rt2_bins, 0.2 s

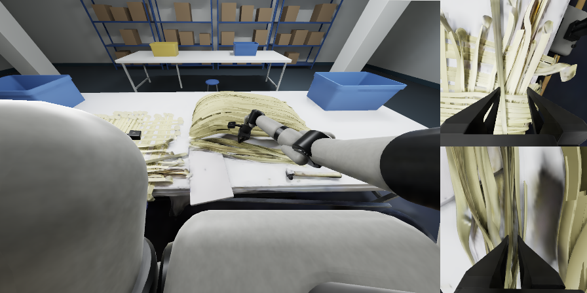R 641 -66 53, 6 25 -97, 97 -25 0, 16. L 442 484 146, 5 -17 -98, -96 -29 0, 49. Base. Camera 66 62 586, 70 0 -71, 0 -100 0

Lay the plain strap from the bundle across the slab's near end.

0 128 125 121 127 128 126 208 128 128 128 128 128 128 113 128 128 128
